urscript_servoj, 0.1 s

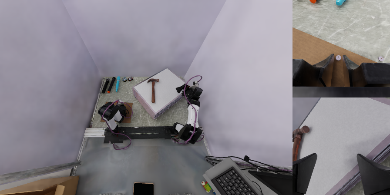R joints -24 62 51 -12 -31 21, 341 -351 252, 93 15 -33, -4 -85 -52, 87. L joints -28 101 5 76 -48 -14, 300 279 25, 91 35 -23, 36 -93 -1, 20. Camera -170 18 977, 51 -3 -86, -2 -100 3
servoj([-0.4254, 1.0853, 0.8950, -0.2136, -0.5451, 0.3648]) # right
rq_move(0) # right
servoj([-0.4897, 1.7681, 0.0913, 1.3213, -0.8294, -0.2495]) # left
rq_move(197) # left

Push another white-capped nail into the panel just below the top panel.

servoj([-0.4897, 1.7681, 0.0913, 1.3197, -0.8294, -0.2495]) # left
rq_move(200) # left
